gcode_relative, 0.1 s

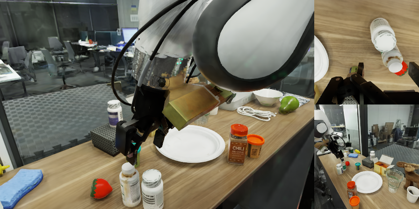R 552 191 130, 25 1 -97, 1 100 1, 68. Camera 289 432 376, 63 -68 -37, -74 -67 -4

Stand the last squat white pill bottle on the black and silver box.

G91 G1 X-1.1 Y0.7 Z-0.3 A0.0 B0.1 C0.2 S68.3
